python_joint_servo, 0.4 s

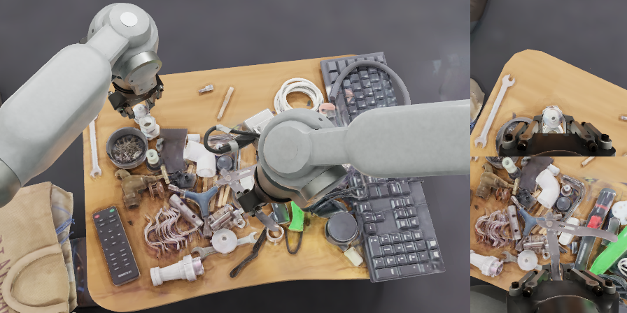R joints 38 61 -86 106 153 -32 52, 402 -19 89, 8 14 -99, 45 -89 -9, 14. L joints -15 -65 60 -60 -155 25 -71, 625 162 35, 12 6 -99, 42 -91 -1, 28. Camera 127 47 1009, 37 -5 -93, -12 -99 0
right.servo_j([0.657, 1.067, -1.506, 1.858, 2.676, -0.563, 0.900])
right.gripper.move(0.014)
left.servo_j([-0.259, -1.131, 1.049, -1.040, -2.710, 0.444, -1.241])
left.gripper.move(0.028)

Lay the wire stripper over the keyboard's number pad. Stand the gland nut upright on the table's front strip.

right.gripper.move(0.000)
left.servo_j([-0.289, -1.113, 0.968, -1.074, -2.730, 0.466, -1.341])
left.gripper.move(0.000)
